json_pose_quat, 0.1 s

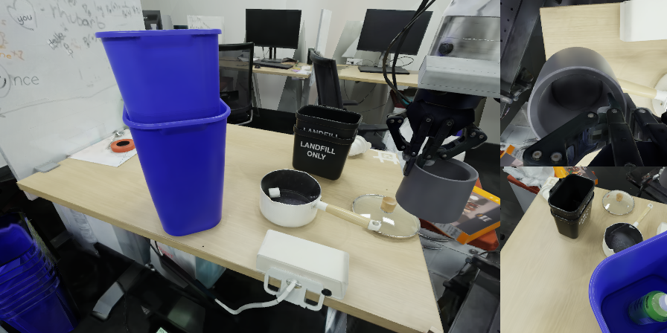R 354 76 254, 2 2 -100, 90 44 2, 9. Camera 260 508 465, 66 -54 -53, -62 -78 2
{"arm": {"position": [0.354, 0.076, 0.254], "rotation": [0.002, 0.529, 0.849, 0.012], "gripper": 0.009}}

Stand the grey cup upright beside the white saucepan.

{"arm": {"position": [0.342, 0.099, 0.180], "rotation": [0.013, 0.533, 0.846, 0.019], "gripper": 0.000}}
